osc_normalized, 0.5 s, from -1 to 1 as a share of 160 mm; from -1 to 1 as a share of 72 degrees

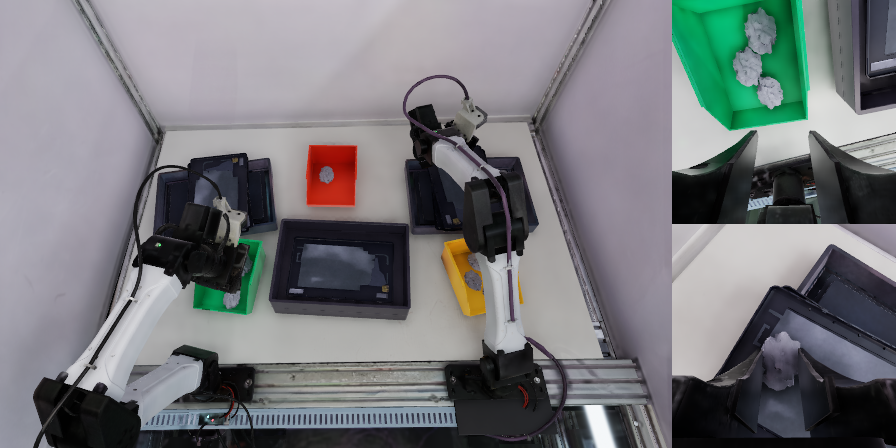R 549 -305 89, 48 -73 -49, -83 -56 4, 32. L 188 257 136, 38 -11 -92, -30 -95 -1, 49. Camera -174 -1 953, 52 3 -85, -1 -100 -3

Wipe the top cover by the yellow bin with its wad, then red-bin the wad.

[0.032, 0.004, -0.015, 0.002, 0.001, 0.001, 0.71, 0.028, 0.042, -0.195, -0.001, 0.021, 0.035, -0.21]
